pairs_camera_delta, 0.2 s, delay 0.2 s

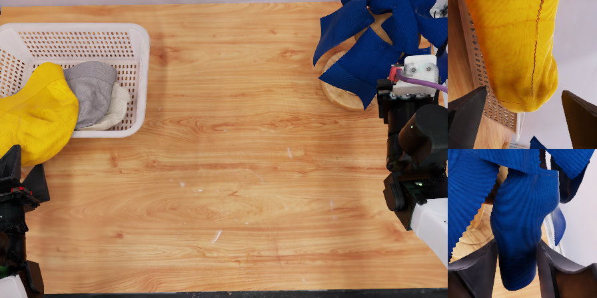R 340 -121 693, 23 -86 45, 90 2 -43, 42. L -389 25 728, -26 -86 43, -5 -43 -90, 85. Camera 823, 0 -28 -96

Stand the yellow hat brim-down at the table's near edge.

R: position x=+0 y=+3 z=+8 rotation rx=+0.0 ry=+0.1 rz=-0.1 grip=-42 | L: position x=-3 y=-9 z=+7 rotation rx=-0.1 ry=+0.5 rz=+1.7 grip=+1
